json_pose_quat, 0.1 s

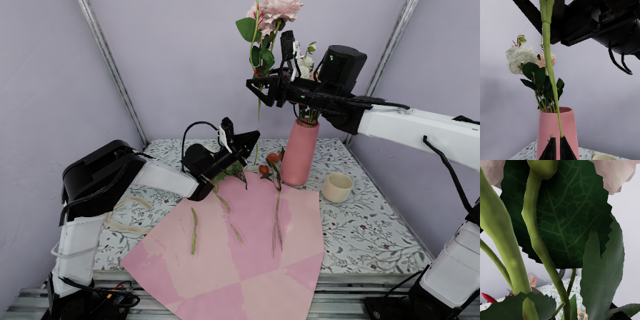R 389 -24 444, 39 91 12, 92 -39 -2, 69. L 371 -29 290, 40 -80 45, -89 -46 -4, 4. Camera -91 8 579, 77 2 -64, 2 -100 -1
{"right": {"position": [0.389, -0.024, 0.444], "rotation": [0.416, -0.558, -0.360, -0.621], "gripper": 0.069}, "left": {"position": [0.371, -0.029, 0.290], "rotation": [0.433, 0.440, -0.286, 0.732], "gripper": 0.004}}

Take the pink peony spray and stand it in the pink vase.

{"right": {"position": [0.388, -0.023, 0.442], "rotation": [0.417, -0.558, -0.360, -0.621], "gripper": 0.028}, "left": {"position": [0.371, -0.028, 0.290], "rotation": [0.432, 0.444, -0.283, 0.732], "gripper": 0.000}}
